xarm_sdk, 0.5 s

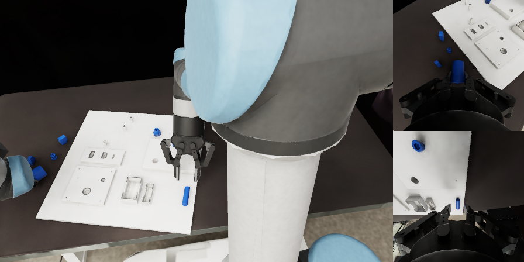R 326 -43 60, -48 13 -87, -26 -97 0, 37. L 403 376 26, 33 -38 -86, -76 -64 -1, 30. Camera -127 -14 708, 67 -8 -74, -15 -99 -2
right.set_servo_cartesian([326.2, -43.1, 59.6, -179.9, 30.0, -15.1])
right.set_gripper_position(366)
left.set_servo_cartesian([402.9, 375.8, 26.3, -179.4, -30.1, -50.1])
left.set_gripper_position(299)

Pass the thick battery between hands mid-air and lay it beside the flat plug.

right.set_servo_cartesian([314.6, -40.2, 37.7, -179.9, 30.0, -15.2])
right.set_gripper_position(362)
left.set_servo_cartesian([401.5, 374.9, 25.1, -180.3, -29.8, -49.7])
left.set_gripper_position(446)
